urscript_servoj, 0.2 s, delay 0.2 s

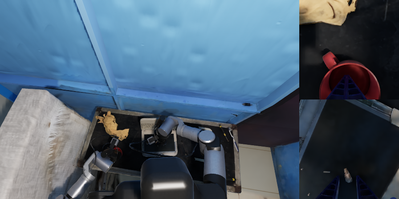R joints -73 -32 84 -69 -89 57 -154, 374 -48 25, -12 26 -96, 91 41 0, 26. L joints -1 49 -23 -119 32 62 74, 317 243 39, 41 -17 -90, -39 -92 0, 2. Camera 56 25 1299, 47 -3 -88, -6 -100 0
servoj([-1.2706, -0.5629, 1.4599, -1.1987, -1.5534, 1.0012, -2.6943]) # right
rq_move(190) # right
servoj([-0.0090, 0.8604, -0.3979, -2.0693, 0.5608, 1.0886, 1.2972]) # left
rq_move(250) # left

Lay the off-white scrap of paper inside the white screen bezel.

servoj([-1.2712, -0.5611, 1.4631, -1.1963, -1.5550, 0.9983, -2.6943]) # right
rq_move(191) # right
servoj([-0.0245, 0.8394, -0.4139, -2.0323, 0.5517, 1.0717, 1.3077]) # left
rq_move(254) # left
